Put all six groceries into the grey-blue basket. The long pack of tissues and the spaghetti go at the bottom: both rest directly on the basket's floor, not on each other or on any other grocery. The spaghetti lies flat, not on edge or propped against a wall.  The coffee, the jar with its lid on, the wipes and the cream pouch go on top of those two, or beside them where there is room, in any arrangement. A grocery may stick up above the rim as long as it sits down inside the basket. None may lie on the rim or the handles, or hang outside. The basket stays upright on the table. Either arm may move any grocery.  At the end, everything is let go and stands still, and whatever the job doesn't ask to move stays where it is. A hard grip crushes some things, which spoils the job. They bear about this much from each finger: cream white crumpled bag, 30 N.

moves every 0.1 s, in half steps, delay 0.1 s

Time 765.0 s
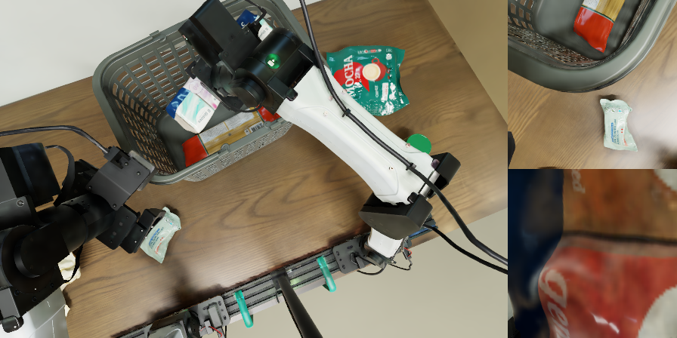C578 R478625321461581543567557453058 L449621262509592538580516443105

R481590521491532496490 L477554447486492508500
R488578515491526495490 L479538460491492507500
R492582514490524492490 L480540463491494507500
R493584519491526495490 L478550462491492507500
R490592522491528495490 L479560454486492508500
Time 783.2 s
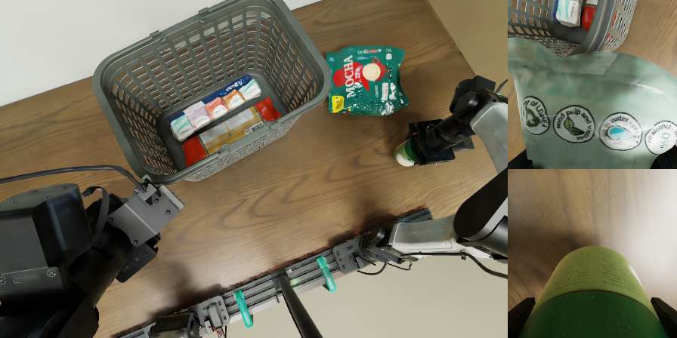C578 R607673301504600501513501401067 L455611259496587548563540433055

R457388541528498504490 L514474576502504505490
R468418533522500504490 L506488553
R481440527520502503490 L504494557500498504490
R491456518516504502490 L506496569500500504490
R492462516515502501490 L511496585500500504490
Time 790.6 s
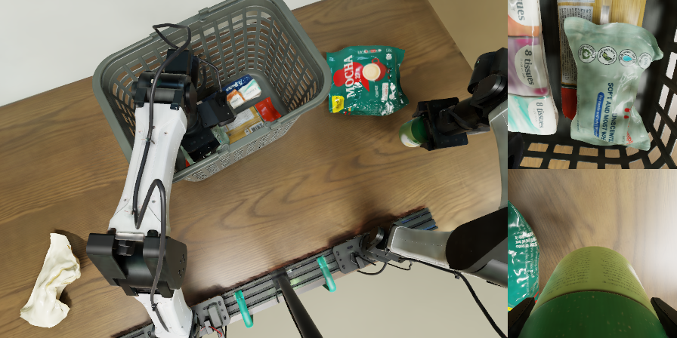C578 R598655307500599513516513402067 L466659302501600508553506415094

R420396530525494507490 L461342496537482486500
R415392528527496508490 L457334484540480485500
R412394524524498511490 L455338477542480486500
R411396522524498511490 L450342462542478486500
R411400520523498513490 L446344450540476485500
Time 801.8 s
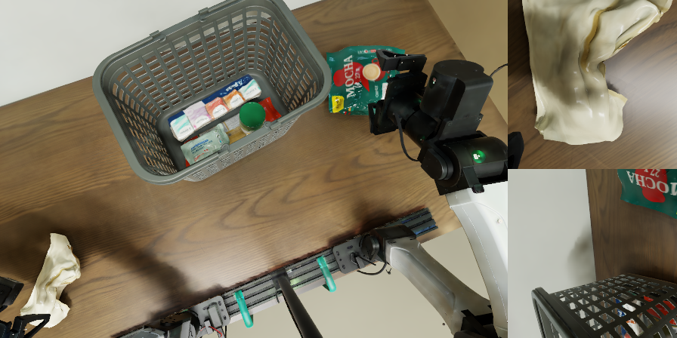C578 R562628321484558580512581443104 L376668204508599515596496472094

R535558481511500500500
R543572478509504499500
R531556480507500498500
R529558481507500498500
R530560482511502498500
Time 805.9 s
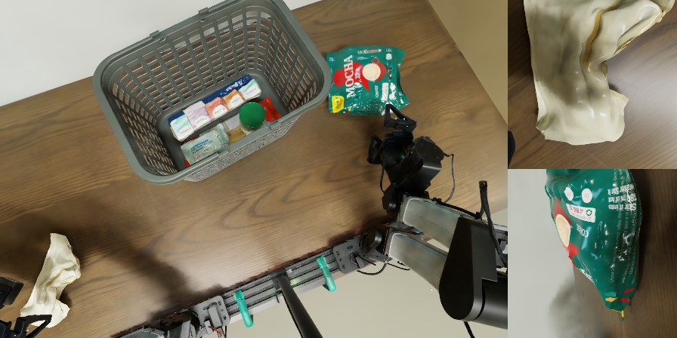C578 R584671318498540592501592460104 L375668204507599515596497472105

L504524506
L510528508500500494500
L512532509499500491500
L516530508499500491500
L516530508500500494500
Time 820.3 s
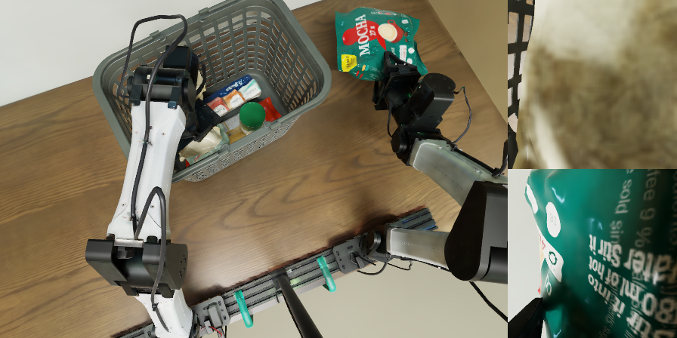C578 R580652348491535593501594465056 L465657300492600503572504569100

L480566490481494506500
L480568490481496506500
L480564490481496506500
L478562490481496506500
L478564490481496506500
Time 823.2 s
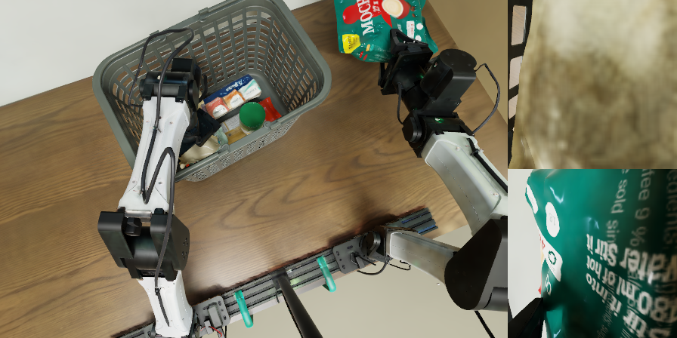C578 R575632350486530594502595470056 L462669299490599490570514570105

R451410499500488506490 L505438504517502500500
R436386495504486506490 L508400507528504500500
R431368491509484505490 L510362512540504500500
R422376481505482504490 L516332519552506498500
R415392476500482504490 L521322523559508497500
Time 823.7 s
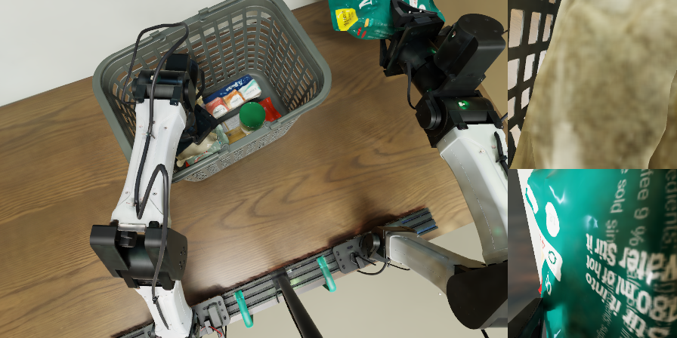C578 R564612349477530593504595471056 L462661299490599498570508571105

R402414470497480503490 L524320522560508493500
R396428463496480500490 L526320516561510491500
R408450465494484498490 L524336498553508490500
R421464470494488498490 L524350481545508489500
R435478475493492497490 L523362472539508487500
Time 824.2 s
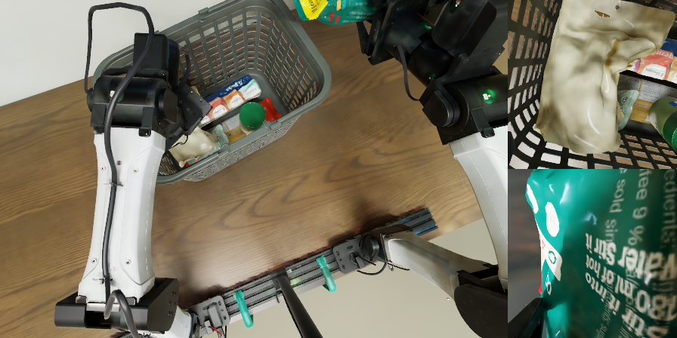C578 R542593340461530587510595472056 L462635301491596528570486570105

R457494488493498497490 L521392478530508488500
R453504489491496496490 L522402465528508489500
R445512488485494494490 L520404454526506488500
R427514483484490492490 L515398437526506488500
R442518495487494495490 L514416445521506489500
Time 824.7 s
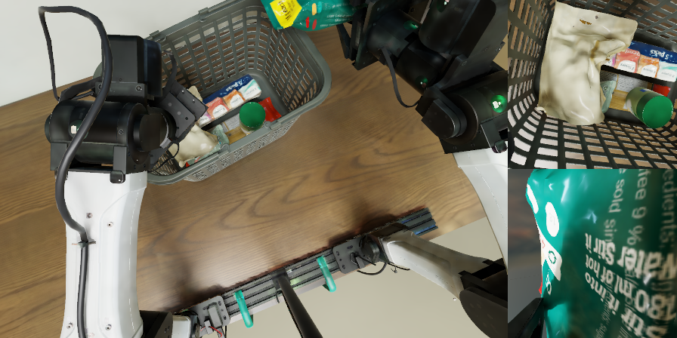C578 R528586332453532582516595472056 L464619294496591542570473566105

R442526495486496492490 L512436451517504489500
R439536492483496489490 L509452452512504490500
R424538486481492488490 L509454448511502489500
R442536495485494490490 L509454454512502490500
R444548500481496488490 L512458468512502492500
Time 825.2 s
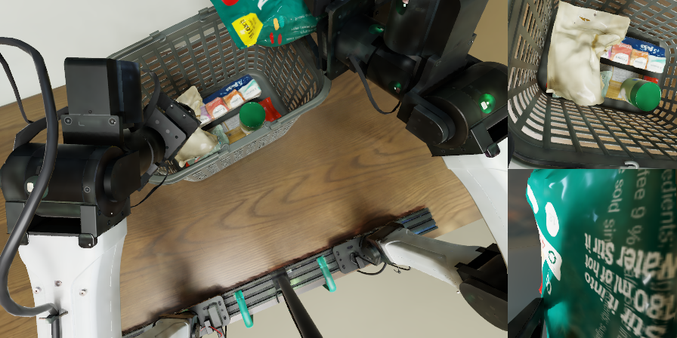C578 R516585326447537576522593470055 L463613287498589546569468565105

R440562501478496485490 L512468481509504493500
R425574495475494482490 L511476487507504494500
R442568500480496486490 L511476489507504494500
R458580510480500484490 L511476489507502494500
R468592516477504481490 L508476490508502495500
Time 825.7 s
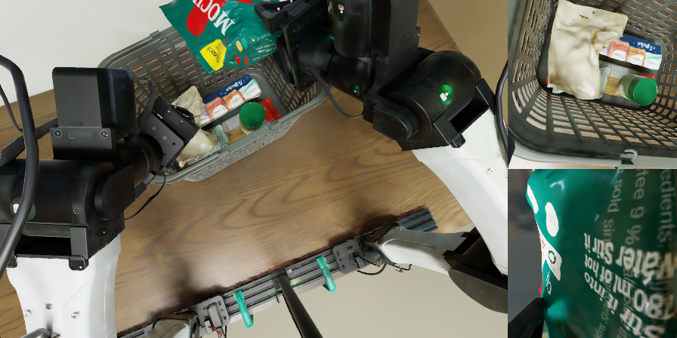C578 R504591322444547568531588464055 L464611285500588547569466564105

R464610516474502477490 L505476491508502497500
R468598516477502481490 L504482495507500498500
R475602516477504483490 L502492501
R481608516477504481490 L500498504
R481622516475504480490 L500498504
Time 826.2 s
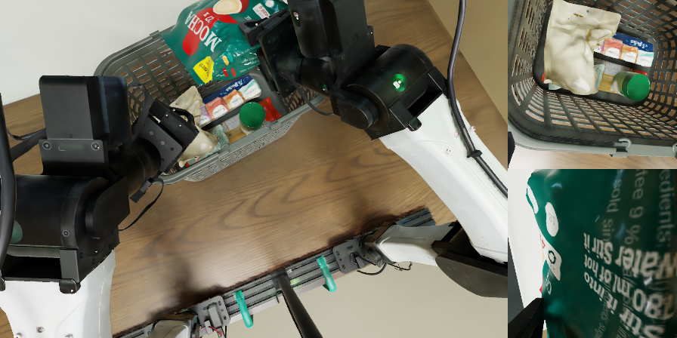C578 R498602324447558562538582457055 L465608283502587549568463563105

R483640517474504477490 L500498504
R486654514472504477490
R489646511474504477490
R493640506477504481490
R496630505481504482490
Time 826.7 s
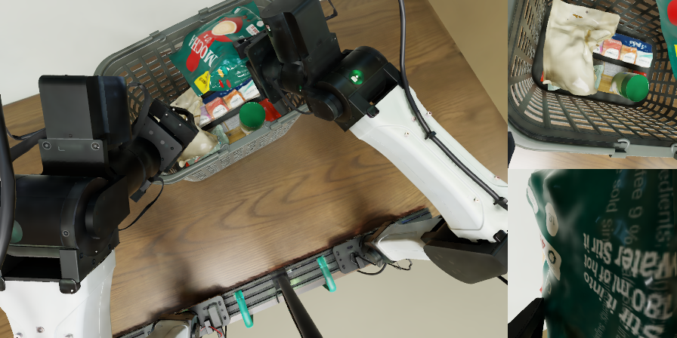C578 R496616326451566557544575451055 L465608284502587550568462563105

R499632504481504482490
R500628504481504482490
R502622505481506482490
R505616504481506482490
R505612504483506483490
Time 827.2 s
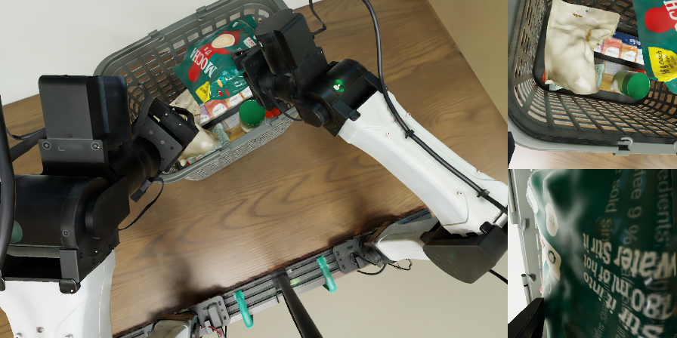C578 R495625326452568555545573449055 L465608284502587550568462563105

R505606504484506485490
R507604505484506485490
R507604503483506483490
R507604503483506483490
R507598503485506484490
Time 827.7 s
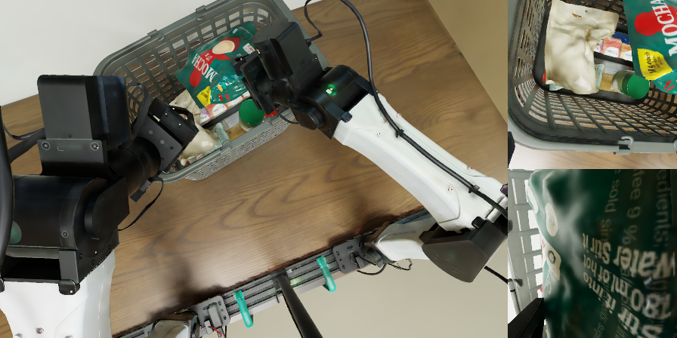C578 R494629326452568555546573449055 L465608284502586550568462562105

R507594503484506485490
R510588502484506485490
R510586502484506485490
R508584501484506485490
R508582501486506486490
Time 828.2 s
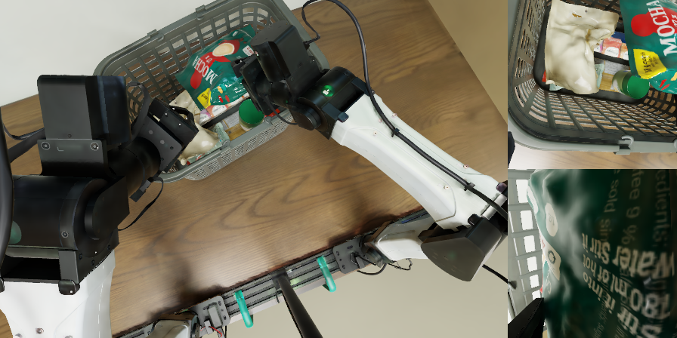C578 R494631326453569554546572449055 L465608284502586550568462562105

R508572501488506487490
R508546501493504491490
R511542500493504489490
R511542498493502489490
R511534500495502490490
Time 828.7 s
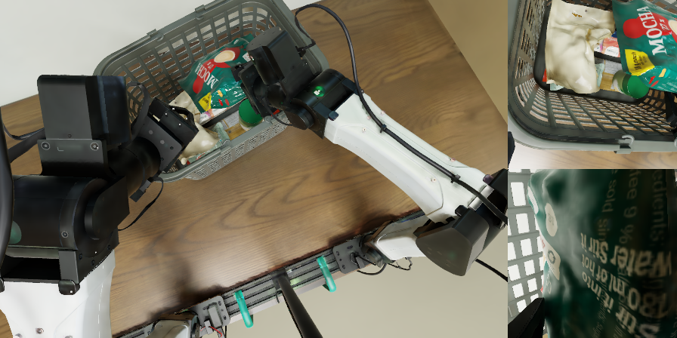C578 R494637327455572552547569445055 L465608284502586550568462562105

R510526497497502492490
R510518497497500492490
R510512497498500493490
R508508497
R506504496
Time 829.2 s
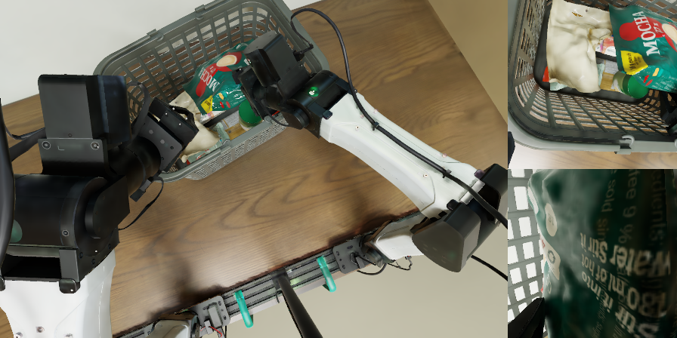C578 R495640327457574552547567443055 L465608284502587550568462563105

R506500496
R503500497
R501498496
R499496497
R499494497
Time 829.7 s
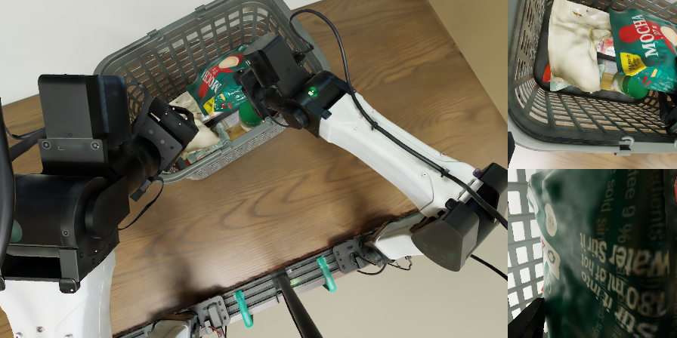C578 R496641327459575552549566443055 L465608284502587550568462563105

R497492497
R497492497
R497492497
R494492498
R494490498
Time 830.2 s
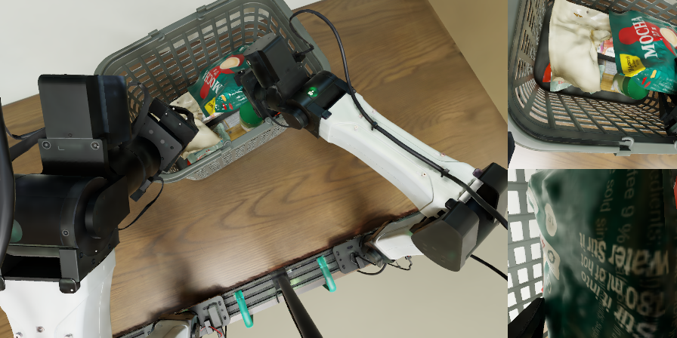C578 R496642327460576552550565443055 L465608284502587550568462563105

R494490498
R494492498500498504540
R494492498500498504540
R497492497500498504529
R497494497
R498492499
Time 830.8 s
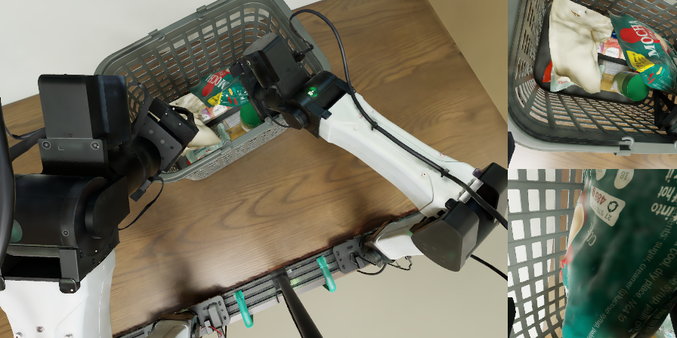C578 R496642327460575552550566443093 L465608284502587550568462563105

R498494499
R498494499
R500494500
R500494500
R503488497496502499500
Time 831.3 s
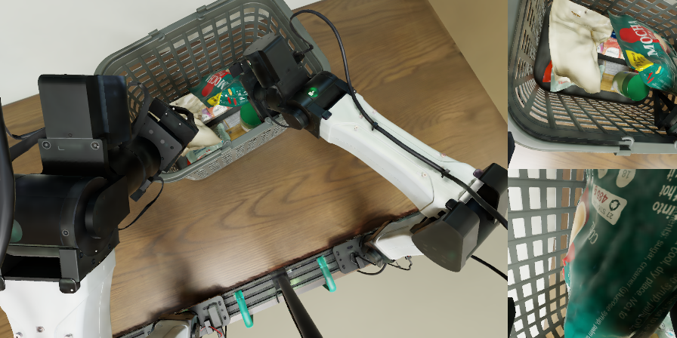C578 R495641327459575552550566444093 L465608284502587550568462563105

R507480494491500495500
R508456497493500497500
R503436503
R502424507
R505416508
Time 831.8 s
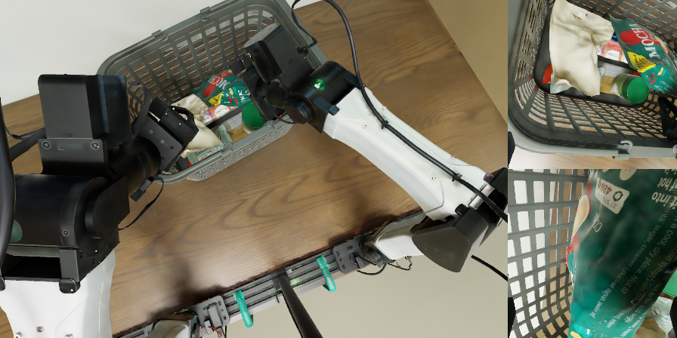C578 R497636324460578548552562441093 L465608284502587550568462563105

R511406511505502504500
R515398510507502505500
R522384510509502505500
R525376512511502506500
R526414495509502504500
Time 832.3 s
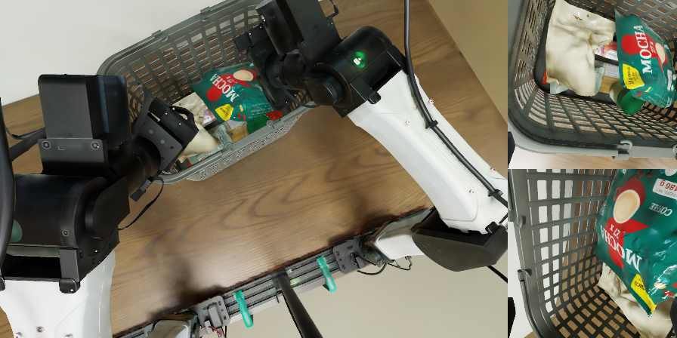C578 R501610322456575550549566443093 L465608284502587550568462563105

R523466485506502500500
R523506474498502493500
R517514483498502493500
R513522488498502493500
R511530487497502492500
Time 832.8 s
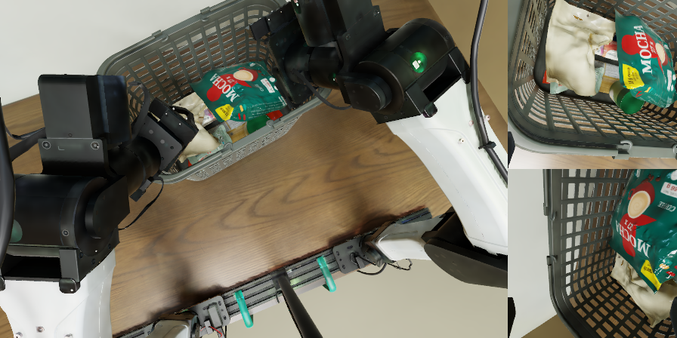C578 R505604318454572552547569445093 L465608284502587550568462563105

R508530490497504492500
R505524491498504493500
R507522494500504494500
R508522497500506494500
R508522497500506494500
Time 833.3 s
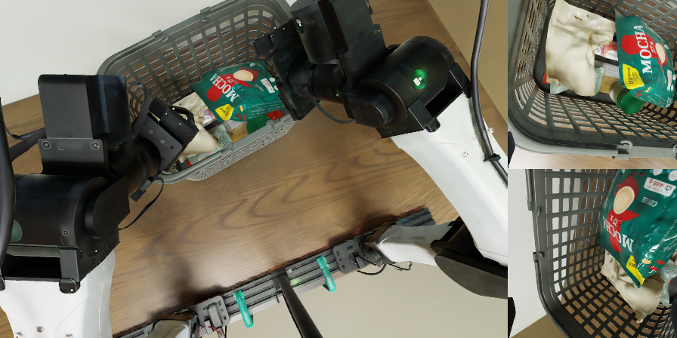C578 R506607314455574550549568445093 L465608284502587550568462563105

R507520498500506494500
R505518504498506493500
R503514508500506496500
R503512510500506496500
R503514510500506496500
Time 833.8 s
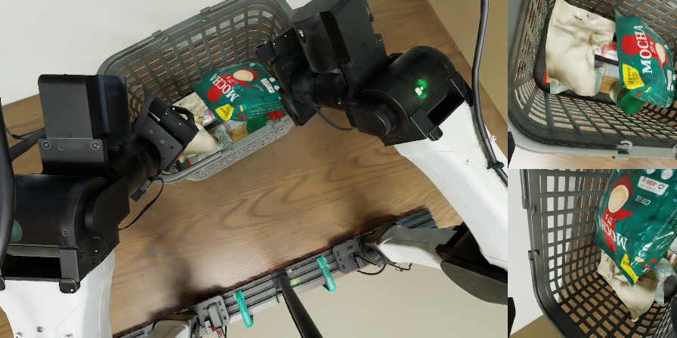C578 R507608313455574550549568445093 L465608284502587550568462563105

R503512510500506496500
R503512510500506496500
R503512510500506496500
R502512507500504496500
R498512506
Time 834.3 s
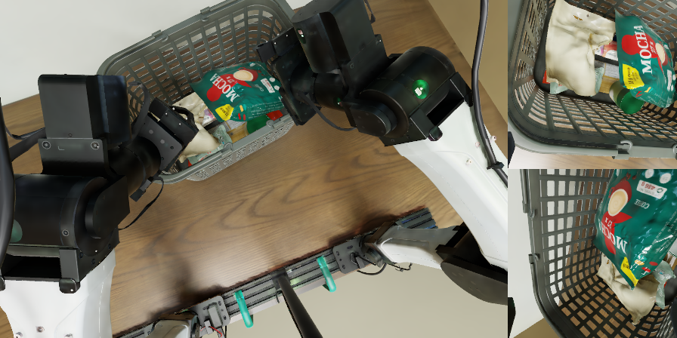C578 R508608313457574552549567444093 L465608284502587550568462563105

R497510503
R497510503
R497510503
R497508503
R497506503
